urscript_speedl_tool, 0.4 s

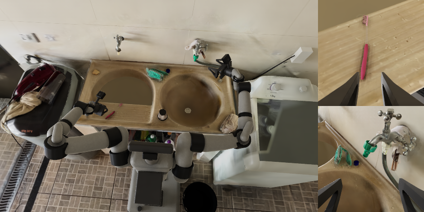R 339 885 758, -66 28 69, 69 -14 71, 74. L -354 1088 552, 32 88 36, 88 -13 -46, 29. Camera 1182, 0 88 47, 100 0 0

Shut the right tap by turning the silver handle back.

speedl(in_tool([0.108, 0.077, 0.146, -0.15, 0.44, 0.08]), a=5) # right
rq_move(46) # right
speedl(in_tool([0.002, 0.000, -0.002, 0.01, 0.01, 0.00]), a=5) # left
rq_move(171) # left
